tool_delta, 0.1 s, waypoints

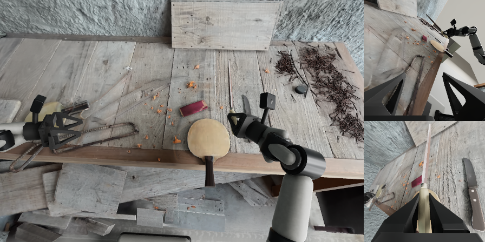R 155 517 298, -44 49 75, 82 56 12, 20. L -353 525 269, 91 33 25, 39 -48 -78, 83. Base. Camera 624, -2 88 48, 100 2 0

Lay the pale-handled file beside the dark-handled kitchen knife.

R501542483488497491485 L488492487502489512501 B500500500
